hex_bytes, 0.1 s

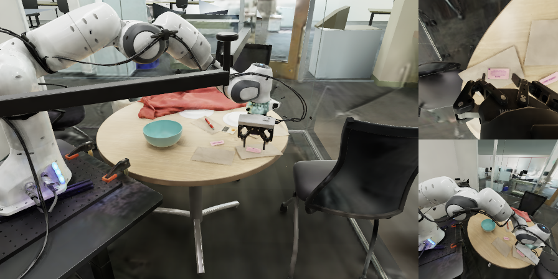R 188 612 1026, 0 100 0, -96 0 27, 76. Camera 632, 0 49 87, 100 0 0

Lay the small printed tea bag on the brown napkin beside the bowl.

7B98357908097FA871203
